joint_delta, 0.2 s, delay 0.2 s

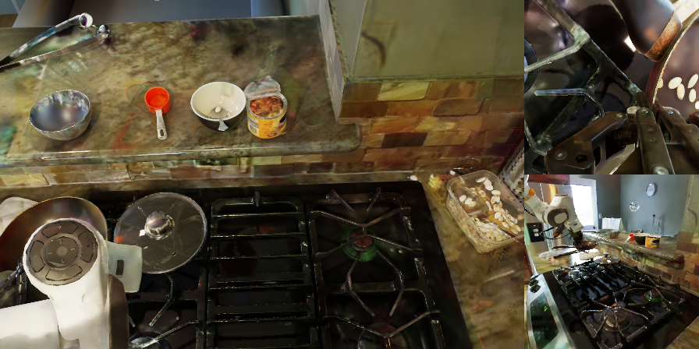R joints 7 -6 25 -142 20 162 58, 483 299 156, 33 30 -90, 62 65 44, 5. Camera 150 -3 873, 61 -1 -79, -3 -100 -1

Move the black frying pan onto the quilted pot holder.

R556749477722250533700495
